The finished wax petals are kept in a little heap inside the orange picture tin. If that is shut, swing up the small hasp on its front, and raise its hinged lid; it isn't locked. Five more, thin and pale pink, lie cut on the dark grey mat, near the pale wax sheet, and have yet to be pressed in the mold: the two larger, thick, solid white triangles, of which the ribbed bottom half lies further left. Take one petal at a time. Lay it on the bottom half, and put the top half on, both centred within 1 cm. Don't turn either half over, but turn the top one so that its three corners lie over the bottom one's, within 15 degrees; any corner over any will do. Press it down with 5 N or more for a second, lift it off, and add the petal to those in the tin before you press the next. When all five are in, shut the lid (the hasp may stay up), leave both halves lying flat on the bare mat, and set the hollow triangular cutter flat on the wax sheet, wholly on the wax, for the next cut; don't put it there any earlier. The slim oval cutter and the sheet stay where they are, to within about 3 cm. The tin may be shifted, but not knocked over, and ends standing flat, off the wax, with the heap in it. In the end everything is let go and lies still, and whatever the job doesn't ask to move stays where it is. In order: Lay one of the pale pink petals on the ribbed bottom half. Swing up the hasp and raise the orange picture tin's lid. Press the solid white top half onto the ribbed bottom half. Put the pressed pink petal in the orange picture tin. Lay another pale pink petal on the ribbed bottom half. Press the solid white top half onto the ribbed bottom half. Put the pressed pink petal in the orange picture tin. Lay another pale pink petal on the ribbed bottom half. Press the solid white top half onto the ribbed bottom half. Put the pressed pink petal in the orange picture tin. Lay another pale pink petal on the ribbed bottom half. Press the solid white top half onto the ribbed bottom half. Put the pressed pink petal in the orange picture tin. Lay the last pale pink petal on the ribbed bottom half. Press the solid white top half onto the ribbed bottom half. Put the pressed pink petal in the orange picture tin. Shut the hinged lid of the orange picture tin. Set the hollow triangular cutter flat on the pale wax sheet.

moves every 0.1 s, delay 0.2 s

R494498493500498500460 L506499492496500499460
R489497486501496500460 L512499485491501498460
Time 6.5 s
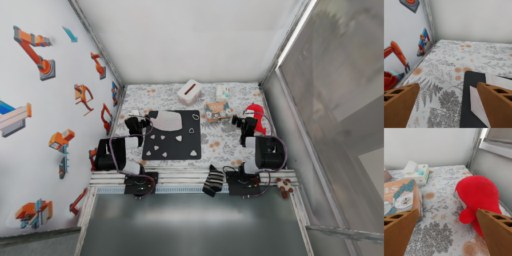C561 R579716389516542589599498483088 L401721389474538589596501528088

R475494473502492500460 L525496468482501496460
R463488466504489500476 L534495455474501494479
R446492471505484500487 L540497443466500493489
R438501478504482500500 L540502434459499493500
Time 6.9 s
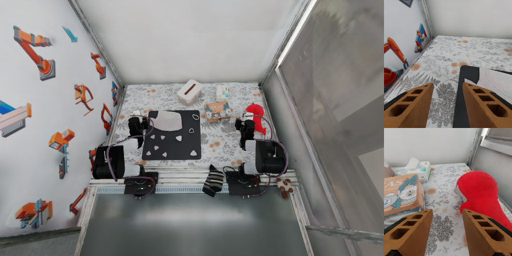C561 R571715381508540591600498492037 L411717380481550584598500522039

R435514488502482500500 L539512423453497493500
R438513496504484500500 L536518415450496494500
R454511507508490502500 L534521411451496495500
R467505515512494504500 L532522411452495495500
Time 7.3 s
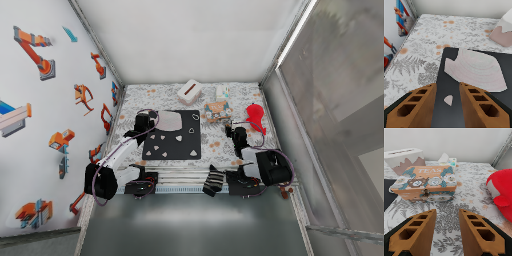C561 R548724375486545588598496518036 L429715362492579561599498516039

R484496518515500505500 L531528415454495495500
R491485520517502506500 L531530420457495495500
R495473519517502507500 L526527432464496495500
R496471516515502506500 L523522443470496495500
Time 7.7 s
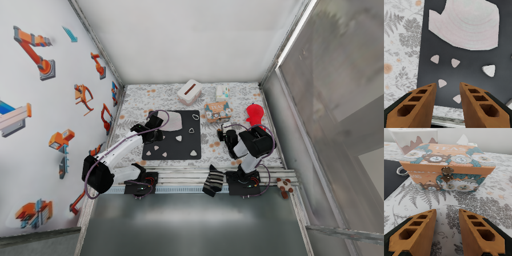C561 R543733376482546587597495522036 L440722342496596529599499516039

R497473513512502505500 L516514458478496496500
R498480510509502504500 L510511467482497498500
R499484509507502503500 L502507475487497500500
R499486508506502503500 L497504480490498502500
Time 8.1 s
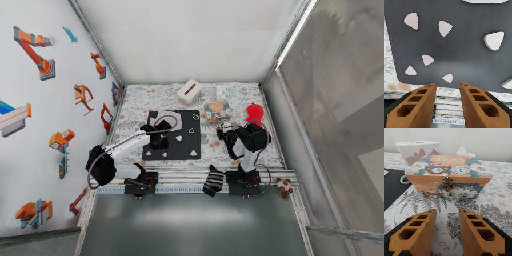C561 R542729378481539590598496522036 L448727331502600508598496518039

R499489507505502502500 L495503483492499503500
R500493505503502502500 L493503484492500503500
R500497502 L493502484492500503500
L492502485493500504500
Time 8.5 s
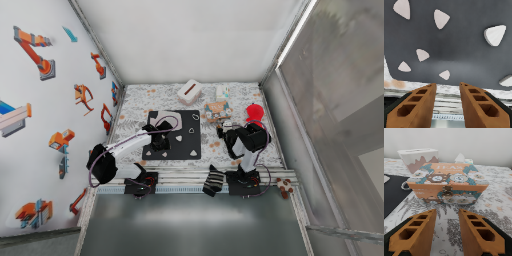C561 R542726380482534592598497520036 L449727330503600506598496520039

L492502486494500504500
L494502490495500503500
L496501493497500502500
L497501496
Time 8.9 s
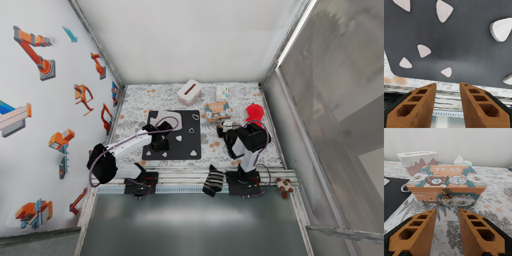C561 R542725380482533593598498519036 L448727327501600501598499520039

L498500498
hold
hold
hold
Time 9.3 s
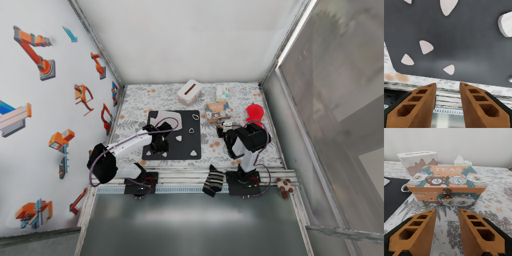C561 R542725380482533593598498519036 L447728326500600499598500520039

hold
R498504509 L502506501501503499500
R496506517501500499500 L502513501501506499500
R495507524 L504518502501508499500
R497504523502501500500 L508518507503510498500
R498498518503501500500 L510514510504509497500
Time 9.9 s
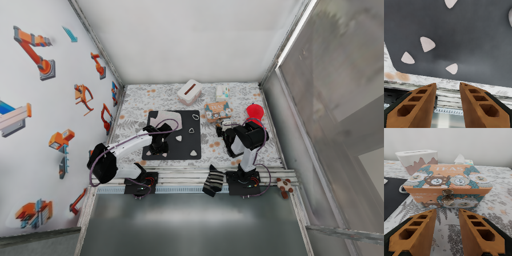C561 R540728385483534592598498519036 L445731323497600496598503517039

R500497513 L510513511504507496500
R502498509 L509512511504505496500
R502499507 L508512511504504497500
R503500506 L508512510504504497500
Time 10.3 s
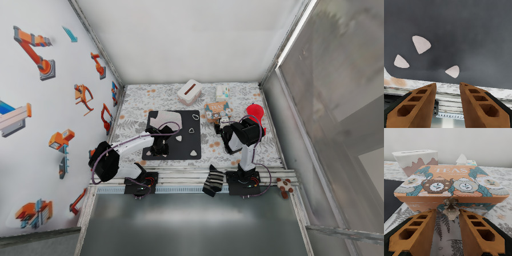C561 R538728389482532593598498519036 L446735323497600496599503513039

R503500505 L508508511504503496500
R504500504 L508508510504503497500
R504501503 L508508510504503497500
R504502502 L507508509503503497500
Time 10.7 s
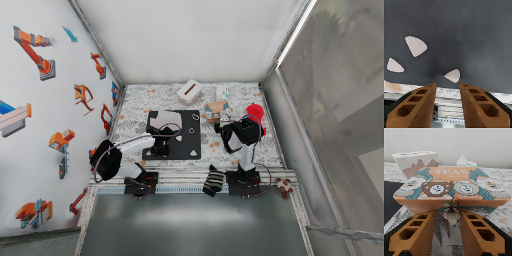C561 R538727390482531593598498519036 L446738323498600497599503513039

R504502502 L507508509503503497500
R504502501 L507505509503503497500
R503501501 L507503509503503497500
L507502509503503497500
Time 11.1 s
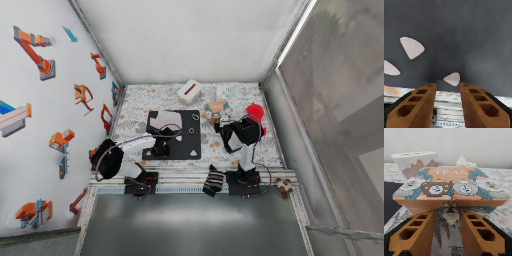C561 R539728390483531593598498518036 L446740323498600497599503513039

L506502508503503497500
L506502508503503497500
L506502508503503497500
L505501507502502498500
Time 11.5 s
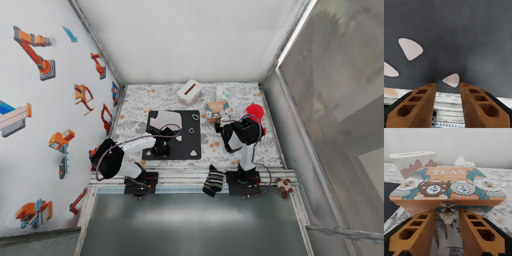C561 R540728390484531594598498518036 L447740324499600498599502512039

L503501505
L502500503
L502499502
hold
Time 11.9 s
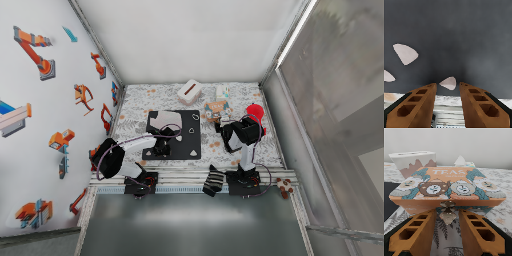C561 R540728390484531594598497518036 L448741325500600499600500510039

hold
hold
hold
hold
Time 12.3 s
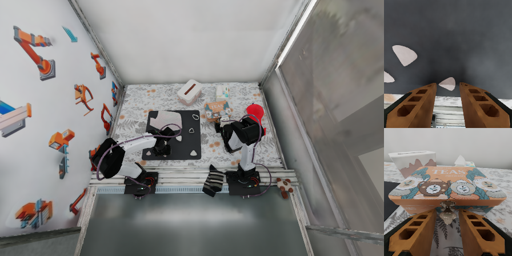C561 R540728390484532593598497518036 L448741325500600499600500510039

L500500501
L500502501501499500500
L500503501
L500505501
L499505500
L498504499
L497504498
L496504498
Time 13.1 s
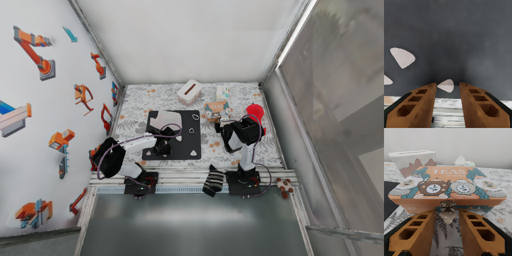C561 R540728390484532593598497518036 L449741326501600500600499510039

L496504498
L496504497
L497503497
L498502498
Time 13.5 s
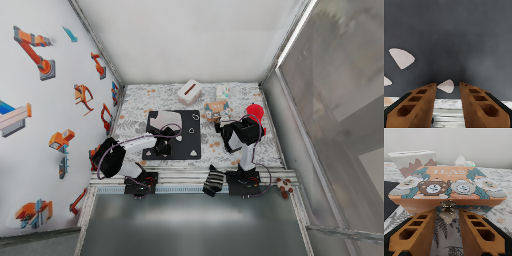C561 R540728390484532593598497518036 L448741326501600500600499510039

L498502498
L498502498499499500495
L498502498499499500495
L499502499499499500494
L499502499499499500494
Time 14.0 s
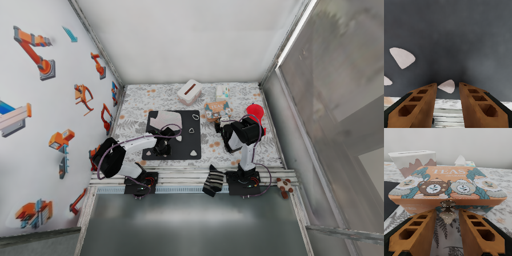C561 R540728390484532593598497518036 L448741326500600500600500510035

L499502499499499500494
L499502499499499500494
L499502498499499500494
L499502498499499500494
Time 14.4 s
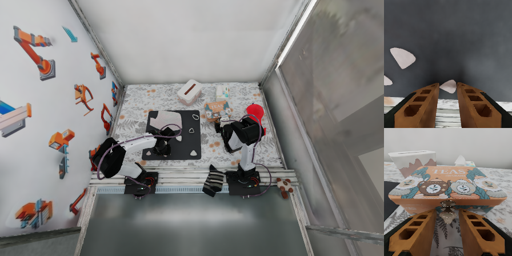C561 R540728390484532593598497518036 L448741326500600500600500510028

L499502498499499500495
L499502498499499500495
L499502498499499500507
L499502498
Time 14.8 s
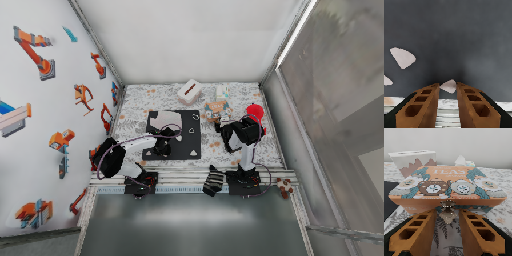C561 R540728390484532593598497518036 L448741326500600500600500510027

R501496497 L499492498
R502492495 L499482498
R502488493 L501467501
R503487491 L504452505499500500500
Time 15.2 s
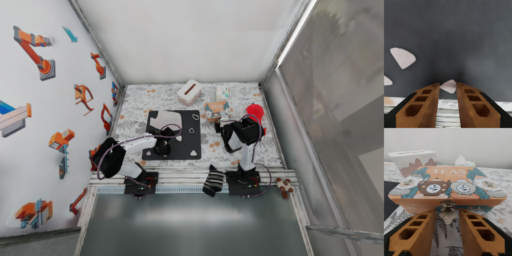C561 R540727390484532593598497518036 L448741325500600500600501510027

R502494492 L521452526500504499500
R502500493 L532461540500508500500
R502504494 L538476549498512501500
R502503494 L540484551497514502500
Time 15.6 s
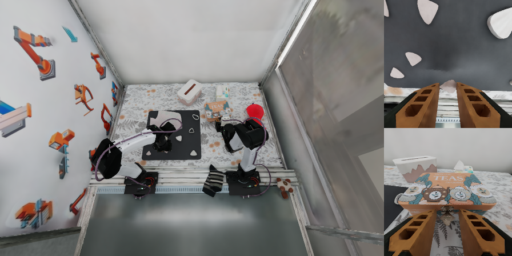C561 R540724390484531594598497518036 L456730336501600502600498507027

R501501494 L535490545498513501500
R501501495 L529493539498512501500
R501500497 L517497525498509501500
L511499516498507501500
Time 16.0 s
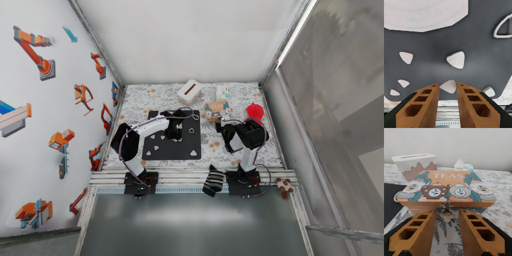C561 R540724389484532593598497518036 L467729350501600501600499498027

L504496507498504501500
L502493504499503500500
L501491503
L500491503
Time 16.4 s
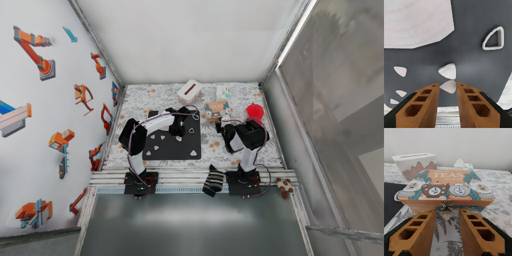C561 R540724388484532593598497518036 L470731353500600500600500494027

L500491503
L501491503
L500492502
L500495500
L499499498
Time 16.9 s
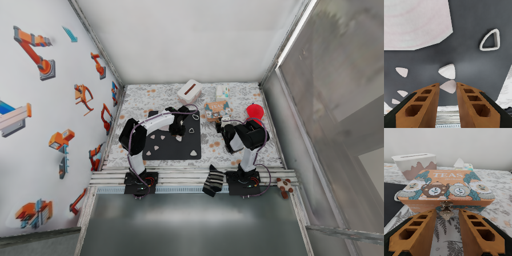C561 R540724388484532593598497518036 L470729354501600501600499493028

hold
hold
hold
hold
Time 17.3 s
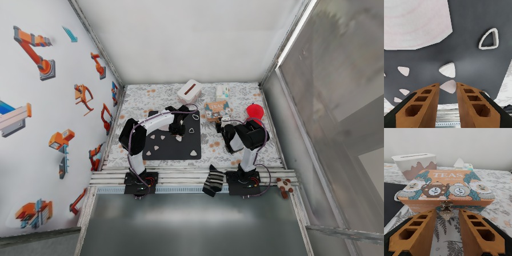C561 R540724388484532593598497518036 L469729354500600499600500492027

L500509503
L500518505500501500500
L500522505
L502524504
L502521502
L502519501
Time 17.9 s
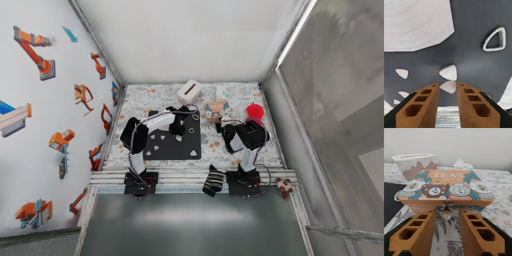C561 R540724388484532593598497518036 L469733354499600498600501491027

L502516501
L501515501
L501512501
L501511500
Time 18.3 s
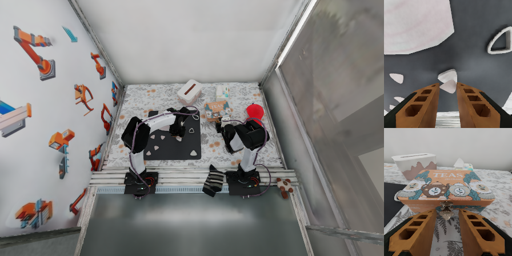C561 R540724388484532593598497518036 L469735355499600498600501491027

L500509500
L500509500
L500509499
L500509499
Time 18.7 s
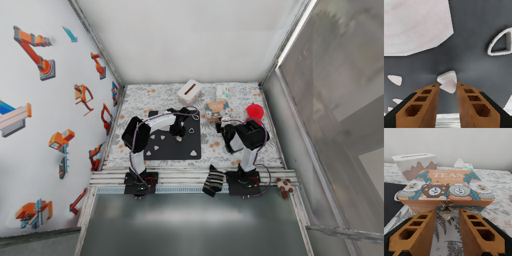C561 R540724388484532593598497518036 L470736355499600499600500491027

L500507499
L501504500
L501502501
hold
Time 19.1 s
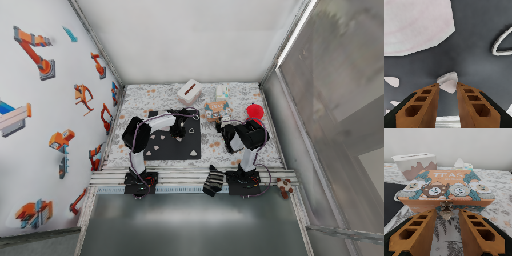C561 R540724388484532593598497518036 L469738355500600499600500491027

hold
hold
hold
R500500500500500500495 L499500499500500500522
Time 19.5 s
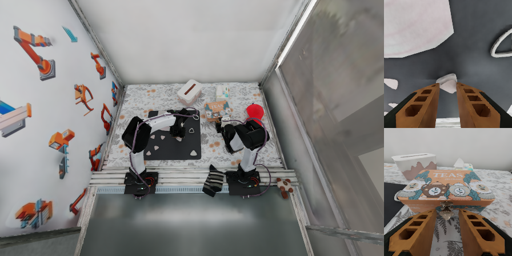C561 R540724388484532593598497518036 L470738355500600500600500491027

R500499500500500500495 L499500499500500500522
R500500500500500500492 L500499499500500500513
R500500500500500500492
R500500500500500500492 L501498501
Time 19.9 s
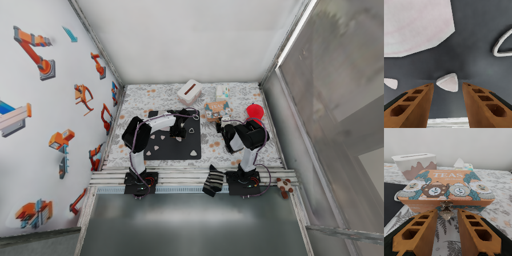C561 R540724388484532593598497518029 L469738354500600499600500491048

R500500500500500500492 L501498501
R500500500500500500492 L501498501
R500500500500500500495 L501498501
R500500500500500500495 L501498501
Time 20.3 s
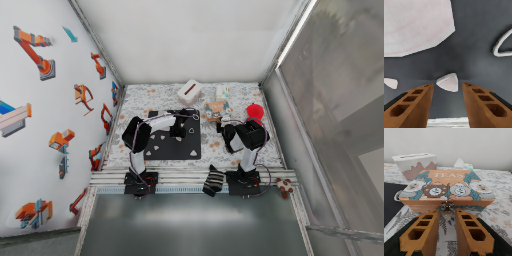C561 R540724388484532593598497518023 L469738354500600499600500491048

R500494498495499499506 L501498501
R501489496490499498500 L501497501
R501483494486500498500 L501487500
R500485495482500497500 L502476499
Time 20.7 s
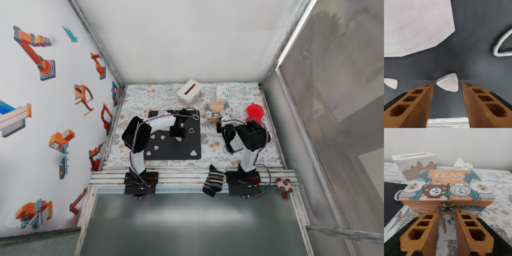C561 R541720387484535592598497518022 L469738354500600499600500491048

R500488495478500496500 L518472482500509500500
R501489492476500496500 L533471464500516500500
R501486491476500496500 L546477444500524500500
R501483491476500496500 L551481437500527501500
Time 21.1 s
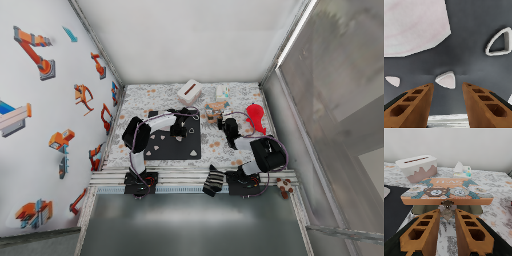C561 R540710387485546587598497519022 L476734349500600499598500481048

R500481497476500496500 L546489444500523500500
R500479502477500496500 L540494453500519500500
R500479507477500496500 L526506469500511501500
R500482511477500496500 L515517480499505502500
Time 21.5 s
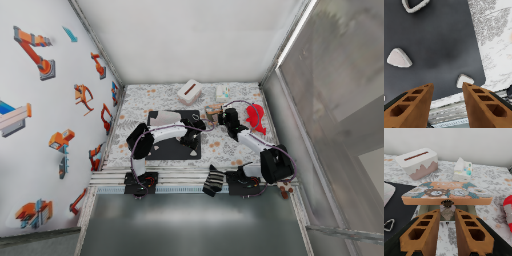C561 R540699389486561578598498520022 L491732331501600500589499454048

R499490516476500496500 L507519491
R498493518477500496500 L505516497
R497494521479500497500 L503512498
R496494524480500497500 L501510497
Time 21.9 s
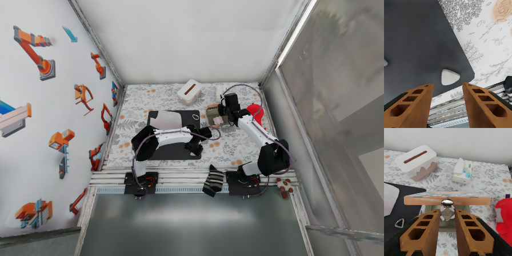C561 R539692396488573567598498520022 L493735328500600499587500451048

R496495526481500497500 L499509496
R495496528482500497500 L499508496
R496500522484500497500 L499508496
R498503515486500498500 L499506497
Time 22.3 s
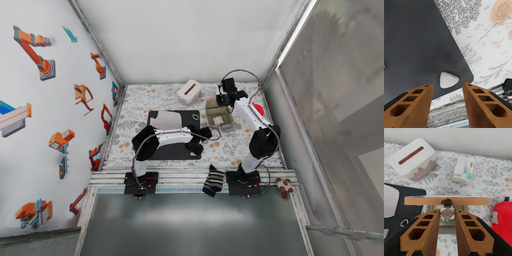C561 R537689407490583554598499519023 L494736328501600500587499451048

R500506504489500498500 L499504498
R502507499492500499500
R501507498494499499500
R501507500496499500500
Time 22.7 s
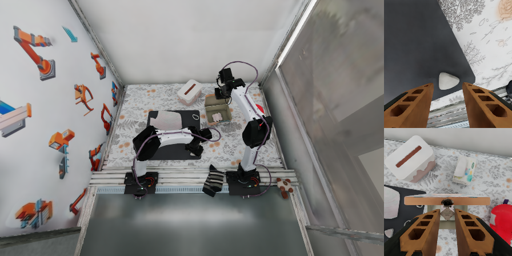C561 R536688410492588547598499519023 L493738327500600499588500452048

R500505502497499500500
R500505504
R499505504
R499504502
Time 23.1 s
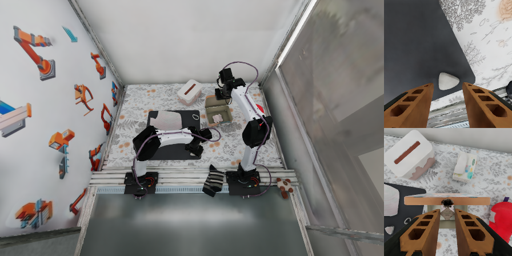C561 R537689410492589545598500519023 L494738327500600499588500452048

R500502500
hold
hold
hold
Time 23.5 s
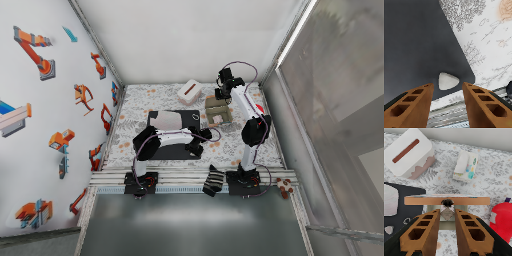C561 R536690411491590544598500520023 L494738327500600499588500452048

hold
L501500501500507500500
L503500502500513500500
L503503502500512500500
L503507502500509500500
L503506502501506499500
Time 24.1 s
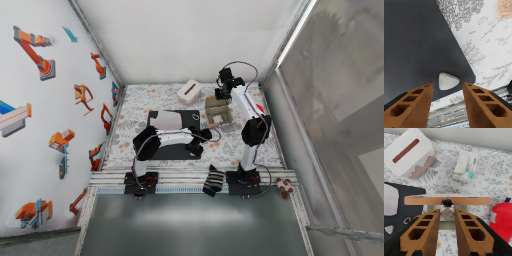C561 R536690411491590543598500520023 L493738327499600499585500447048

L504506502501504499500
L502504501501504499500
L502502501501503500500
L501501501500503500500
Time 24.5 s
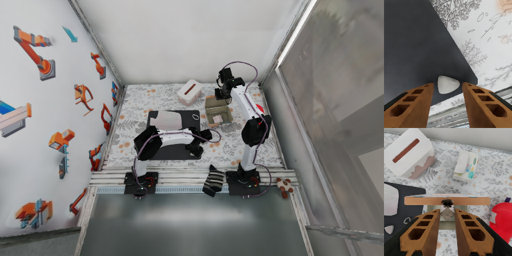C561 R536690411491590543598500520023 L494740327499600499584500445048

L501501502
L501501502
L501500502
L502499502
